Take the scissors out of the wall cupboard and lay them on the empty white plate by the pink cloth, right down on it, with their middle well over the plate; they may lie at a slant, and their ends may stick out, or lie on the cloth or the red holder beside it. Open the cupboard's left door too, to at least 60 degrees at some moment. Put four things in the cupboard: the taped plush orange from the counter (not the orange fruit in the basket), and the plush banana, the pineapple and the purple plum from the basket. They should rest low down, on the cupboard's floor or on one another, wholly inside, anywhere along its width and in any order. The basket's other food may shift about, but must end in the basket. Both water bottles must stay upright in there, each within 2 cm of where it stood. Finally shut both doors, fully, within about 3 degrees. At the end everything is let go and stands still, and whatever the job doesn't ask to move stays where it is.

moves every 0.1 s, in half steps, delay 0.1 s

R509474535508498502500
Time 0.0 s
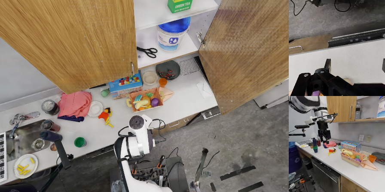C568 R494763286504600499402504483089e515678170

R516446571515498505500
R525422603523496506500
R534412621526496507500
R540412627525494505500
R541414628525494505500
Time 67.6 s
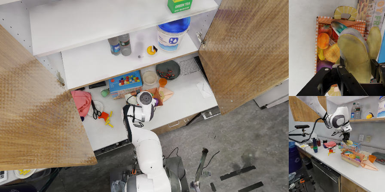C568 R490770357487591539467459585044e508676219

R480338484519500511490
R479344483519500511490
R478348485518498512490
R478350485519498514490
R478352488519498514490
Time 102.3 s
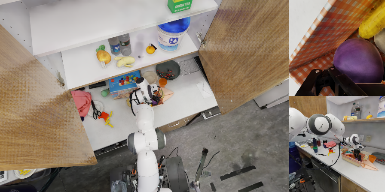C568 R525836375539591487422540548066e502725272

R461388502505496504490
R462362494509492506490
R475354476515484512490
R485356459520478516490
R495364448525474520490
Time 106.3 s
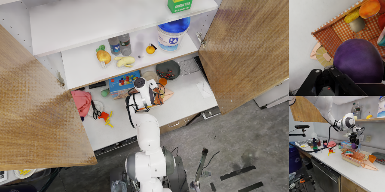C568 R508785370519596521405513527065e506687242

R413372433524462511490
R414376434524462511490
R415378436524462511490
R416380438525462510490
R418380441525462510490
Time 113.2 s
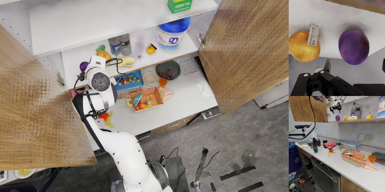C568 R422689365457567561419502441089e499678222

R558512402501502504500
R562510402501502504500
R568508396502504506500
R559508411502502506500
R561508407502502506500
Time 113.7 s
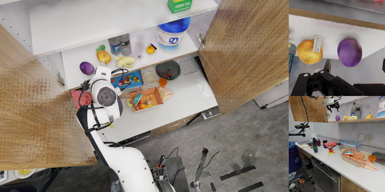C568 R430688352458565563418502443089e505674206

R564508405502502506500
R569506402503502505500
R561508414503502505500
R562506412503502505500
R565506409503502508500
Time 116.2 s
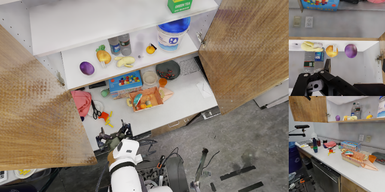C568 R463678285469552580407501463089e522702136

R545504401501520502500
R541504416501516502500
R541504413501516502500
R542504410501518502500
R545502404501520502500
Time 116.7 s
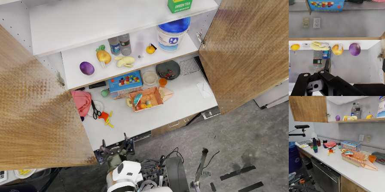C568 R467675270476550583404501472089e520714127

R538504420501516502500
R531500415501516502500
R524498410501516502500
R521496400502518503500
R518496421501514502500
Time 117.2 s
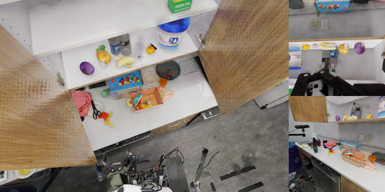C568 R470674256483548586402501480089e518725121

R500494423501512502500e497546485
R482494426499512503500e501532490
R467494424499510503500
R447494427497506502500
R434496433
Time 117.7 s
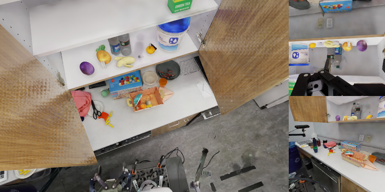C568 R465671243490545589401501488089e516732119

R437498444e507490503
R427498455495498503500e505478508
R417498461492496503500
R423498469492496503500
R428498504489496502500
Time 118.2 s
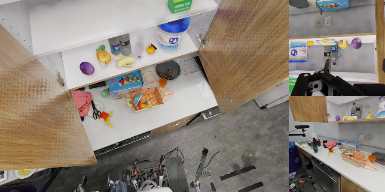C568 R452670236492543590400502491089e514730119

R437500534489494502500e488434522
R453500545491496504500e489438524
R462494566492496505500
R472490581495496503500
R482488567
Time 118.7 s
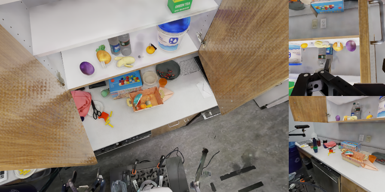C568 R443672243491546588401501489089e513723122

R515490562
R543490555
R548490540
R563492542
R575494549
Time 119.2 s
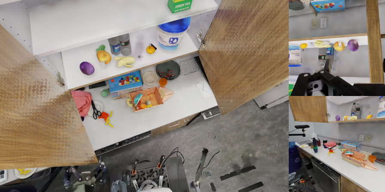C568 R445671253491547588400500490089e511717124

R587496556
R569498543
R568500546500494500500
R567502552500494500500
R574502559500492500500
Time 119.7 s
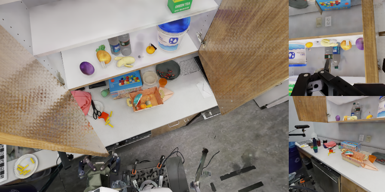C568 R459670262492546588400500491089e513716125

R562504550500492500500
R563504556499494498500
R564504561499494498500
R568502568499494498500
R556502556500494500500
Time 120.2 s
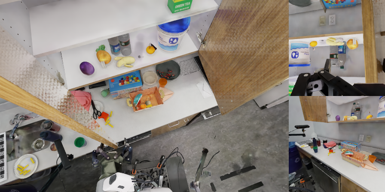C568 R470670272491547588400500490089e515712127

R556502564500494500500
R557502568500494500500
R562504576
R554504565
R553504570
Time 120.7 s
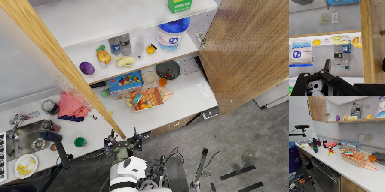C568 R478670282490546588401499489089e516707131

R552502576
R558502584
R549502571
R548500576
R547496582
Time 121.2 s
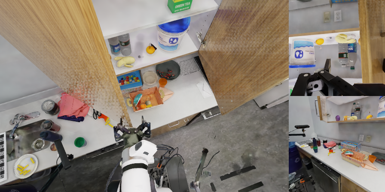C568 R486671296489547588401499488089e517699138

R549492590
R543494577
R542494582
R541494588499496498500
R542492597
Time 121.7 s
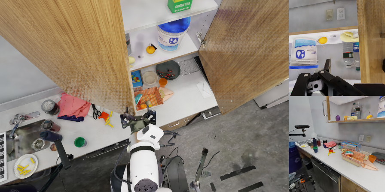C568 R492671309489547588401499488089e517691146

R537492581
R530494586
R524494592
R521492598
R518494582
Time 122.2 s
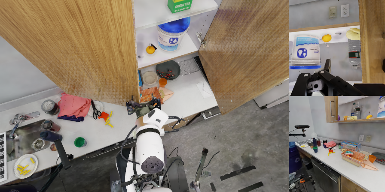C568 R497671324490547588401500488089e517684158

R515494588
R513494592
R511492600500494500500
R507492584500494500500
R504492590
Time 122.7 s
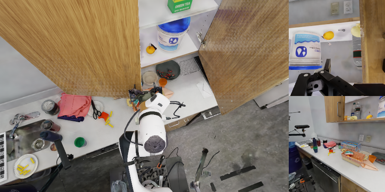C568 R499671337490547588401501488089e517678169

R502494594501494502500
R500492603501494502500
R499494587499494503500
R494494590
R490492595
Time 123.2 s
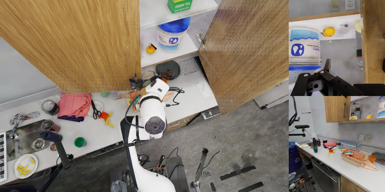C568 R499671352490547587401501488089e516674184

R488492599501494502500
R489492586
R489492581
R490492571
R490492562
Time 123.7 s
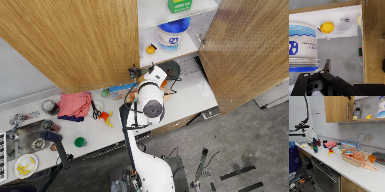C568 R497671366489548587401501487089e513673197

R490492554
R492494546
R495494539
R498494530
R498494525
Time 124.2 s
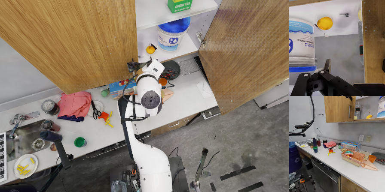C568 R495671374489547587401501487089e511674205

R497496524
R497498524
R495498522
R498498518
R499500513
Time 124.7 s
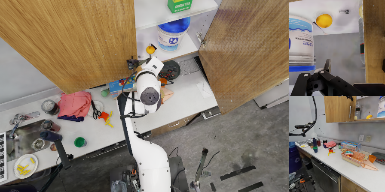C568 R494671377489547588401501487089e511674209

R500500507
R501500504
hold
hold
hold
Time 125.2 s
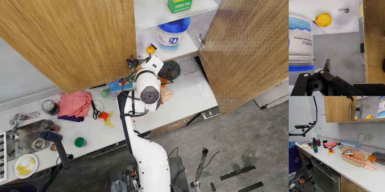C568 R494670378488546588401500486089e510674210

hold
hold
hold
hold
hold
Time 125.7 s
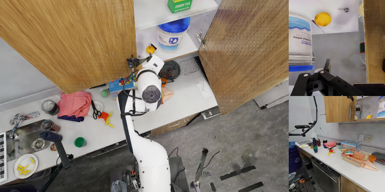C568 R494670379487547588401500485089e511674210

hold
hold
hold
R512500471
R522500442
R532500414
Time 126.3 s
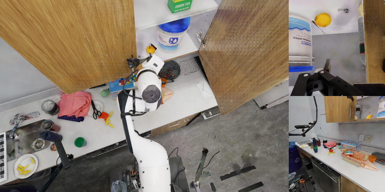C568 R495670378487547587401500485089e511674208

R529504416
R533510404
R537514397
R542518389
R536520405
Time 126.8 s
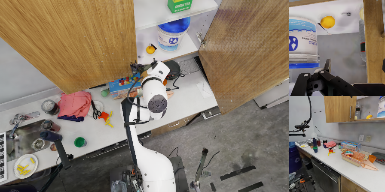C568 R500668367487546588401500485089e514673199

R539520403
R541520402
R548518394502502499500
R537518411
R538518405
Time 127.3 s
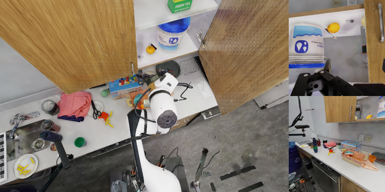C568 R508668352487546588401499485089e518675184

R539518403
R546518395
R538516413
R541516409
R542516408
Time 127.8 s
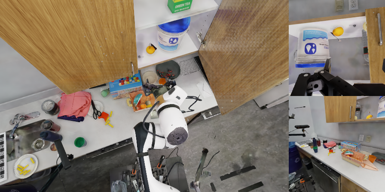C568 R515668339486546588401498485089e521678171

R550516401502502496500
R541516416
R545516415
R549516415
R559516411
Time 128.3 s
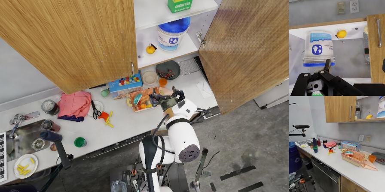C568 R523668327486545588401498485089e524683160

R549516425502504496500
R553514427504504495500
R559516430504504495500
R572516427503504493500
R558516438501504494500
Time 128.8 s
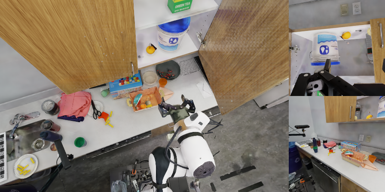C568 R534669316486544589401497485089e526689152

R563514439501504494500
R568514443501504494500
R580514443503504493500
R565512453501504494500
R569510455501504494500
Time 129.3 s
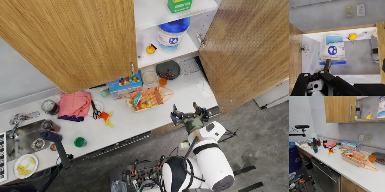C568 R547669308485543589401497485089e529693147

R572506457500504493500
R585504458500504493500
R569500467501504494500
R571498470501504494500
R575498472501504494500
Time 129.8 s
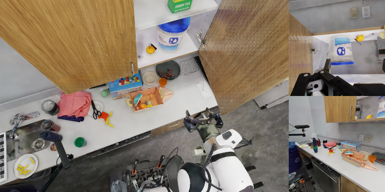C568 R560671302486543589401497486089e531696145

R585496473501502494500
R569496478501502494500
R571494480501502494500
R573494481501502494500
R585494480501502494500
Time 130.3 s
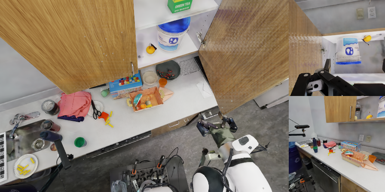C568 R574671299487543589401497487089e535697145

R568492484501502494500
R573492488
R578492492501502494500
R591492493500502493500
R599492502498502494500
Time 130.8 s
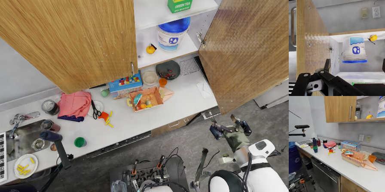C568 R587671296487541590401497486089e539698146

R602492510498502494500
R595490517498504494500
R592490528498504494500
R592490535498504494500
R582490534497504492500
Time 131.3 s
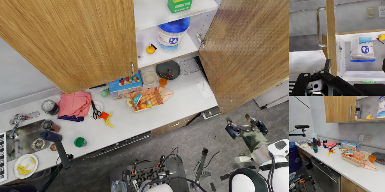C568 R604672298486541590401497486089e547697153

R555488555496504493500
R531486573496504493500
R514486565496504493500
R497488572498506494500
R487486575498508494500
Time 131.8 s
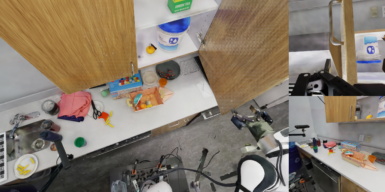C568 R610672308484542589401498484089e553695163

R492486558501508494500
R470486539501508497500
R453484519502508499500
R461484506504508499500
R445488496504508499500
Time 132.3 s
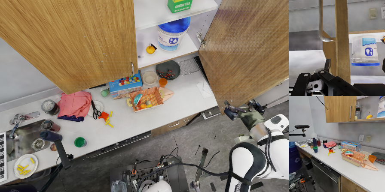C568 R602671317484544588402499482089e552692167

R431494486504506499500
R414494482504504499500
R400494482504500499500
R395494483
R393496482507498500500
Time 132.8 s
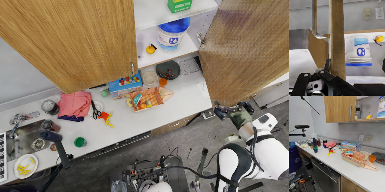C568 R590671316483545588402500481089e548691164

R420496483507500500500
R421496485507500500500e481514457
R419496489507500500500
R408496491506500501500
R425496492507502503500
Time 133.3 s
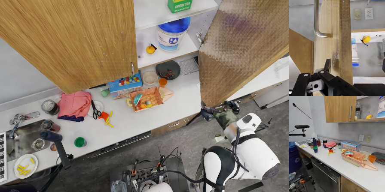C568 R573671316478545587403500475089e545692159

R421496497507502503500
R416496500507502503500
R406496502507500503500
R423496500507502503500
R421496504507502503500
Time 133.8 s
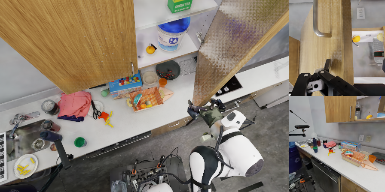C568 R558671318475545586404500472089e543691158

R419496508507502503500
R412496512507500503500
R430496510507502503500
R427496517507500503500
R421494526507500503500
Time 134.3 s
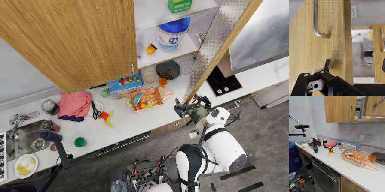C568 R544671320472545585405500468089e542690158

R412494534507500503500
R429494530
R425494535504500502500
R424494541504500502500
R417492545505498504500
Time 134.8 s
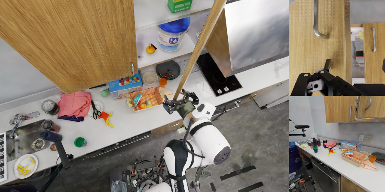C568 R531671325468545584407500464089e541688162

R434490538505500504500
R433490544505500504500
R432486549505500504500
R426484558507500503500
R441482548
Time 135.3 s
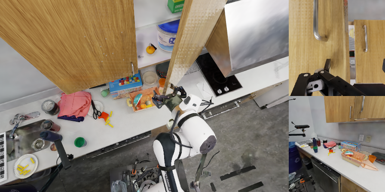C568 R518672333464544582408500460089e540685169

R438482555506500501500
R437482561
R432482568504500502500
R449482557
R449484565505500504500
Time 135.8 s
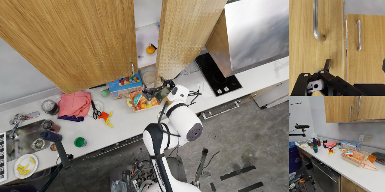C568 R505672342462545581410500457089e538681178

R452484572505500504500
R447484580505498504500
R460484567506498501500
R460484574507498500500
R459484580507498500500
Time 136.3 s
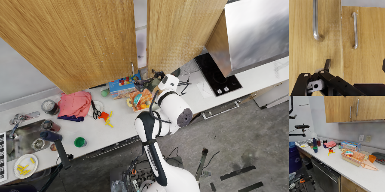C568 R497672352458545579411498454089e534677189

R458484585507498500500
R466484575508500497500
R471484572508500497500
R477484563506500498500
R482484557506500498500
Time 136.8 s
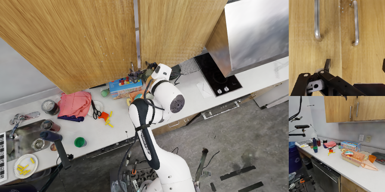C568 R488672364455544578413498450089e528675201

R487486549
R489488541
R491490534
R495490525
R497492521502500499500
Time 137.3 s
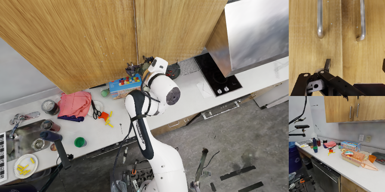C568 R485671371455543578413500450089e523675208

R497494521
R497494521
R499496520
R500496514
R502496511
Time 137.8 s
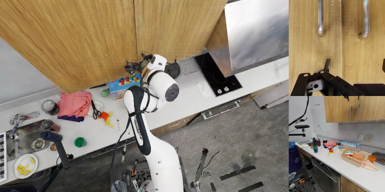C568 R484671374454543578414500449089e520675210

R503496505
R505496504
R504498502
R506498501
hold
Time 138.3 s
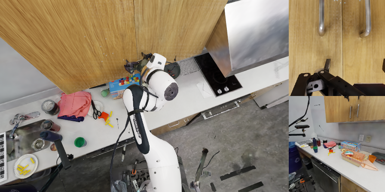C568 R484670375455543578414500450089e519675211

hold
hold
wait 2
R509494473
R519486449
R526482430
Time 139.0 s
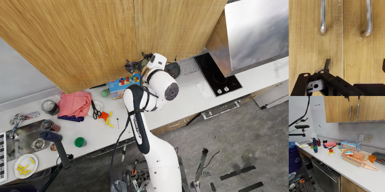C568 R485670375455543579413501450089e519675210

R522486431
R520490429
R515496432
R513502436
R509502441
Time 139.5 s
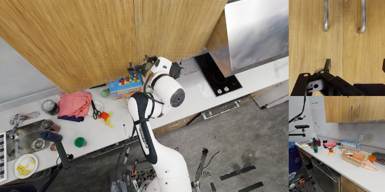C568 R489666367455542579413501450089e526675204

R506504448
R505504453
R505506456
R506506458
R507506460
